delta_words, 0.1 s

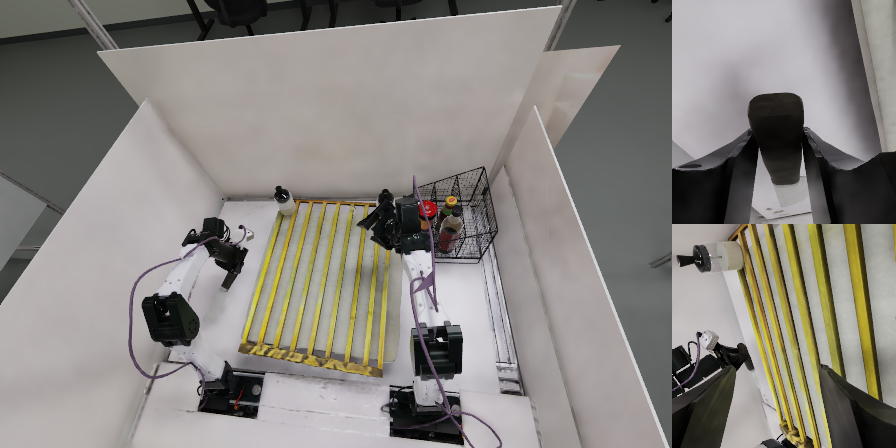R -17 812 474, -49 59 64, 55 78 -31, 67. L -514 963 440, 9 97 21, 85 4 -53, 34. Camera 1064, -12 84 52, 99 14 0

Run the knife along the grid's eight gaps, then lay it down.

R left 19 up 2 near 22 tipnear 7 ccw 1 tipleft 14 close 1 L right 37 up 45 away 7 tipaway 13 cw 11 close 34
